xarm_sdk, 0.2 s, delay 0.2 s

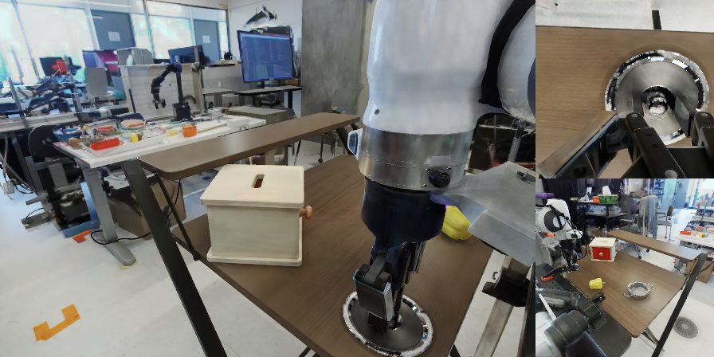R 436 295 17, 0 0 -100, -8 100 0, 36. Camera 342 559 287, 69 -62 -37, -68 -73 -4
arm.set_servo_cartesian([436.3, 294.8, 17.1, 180.0, -0.2, -175.1])
arm.set_gripper_position(344)

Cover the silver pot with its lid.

arm.set_servo_cartesian([436.4, 294.9, 17.1, 179.9, -0.3, -175.1])
arm.set_gripper_position(0)
